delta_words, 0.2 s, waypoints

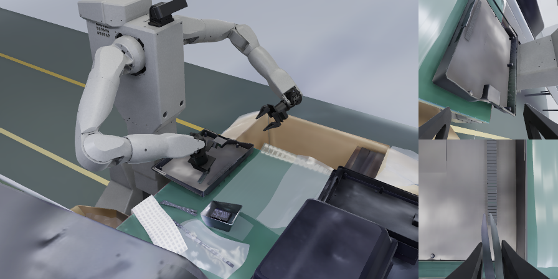R -13 1216 1536, 21 92 33, 82 2 -57, 18. L 255 1172 1850, -79 40 -47, -54 -82 20, 70. Camera 1309, 0 56 83, 100 0 0

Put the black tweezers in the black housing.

R left 12 down 3 away 33 ccw 7 close 3 L right 0 open 1
